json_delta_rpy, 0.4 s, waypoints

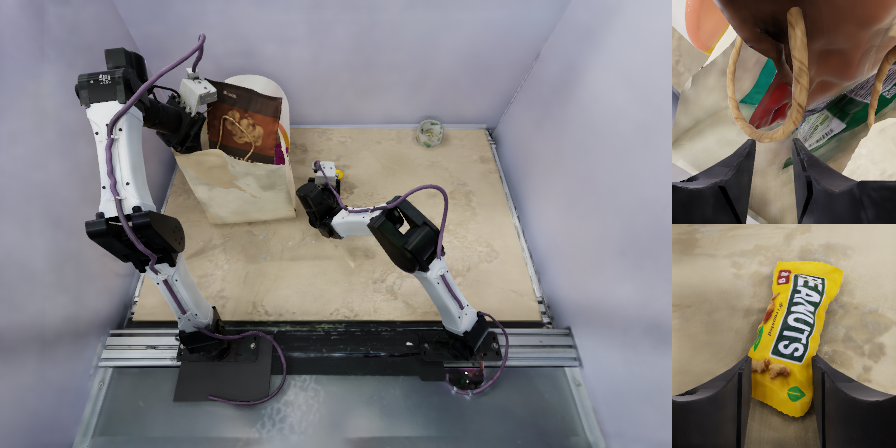R 471 38 19, 93 -9 -36, -9 -100 2, 43. L 426 350 288, 48 -32 -82, -69 -71 -14, 29. Camera -108 12 857, 48 0 -88, 0 -100 0

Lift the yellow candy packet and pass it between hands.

{"right": {"position": {"x": 0.0, "y": 0.2, "z": 27.1}, "rotation": {"roll": 0.1, "pitch": 0.4, "yaw": 0.0}, "grip": 0.45}, "left": {"position": {"x": -4.6, "y": 2.4, "z": 42.6}, "rotation": {"roll": -12.6, "pitch": -9.8, "yaw": 7.8}, "grip": 0.32}}
